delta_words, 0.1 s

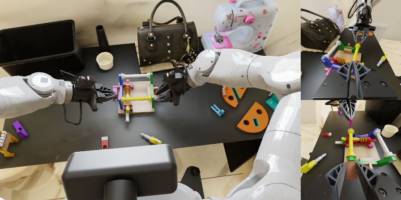R 35 771 474, -70 71 -3, -6 -1 100, 24. L -139 737 462, 83 50 26, 31 -2 -95, 9. Camera 856, 0 86 51, 100 0 0

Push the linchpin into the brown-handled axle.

R left 2 up 1 tipaway 0 close 24 L down 2 tipaway 0 close 9
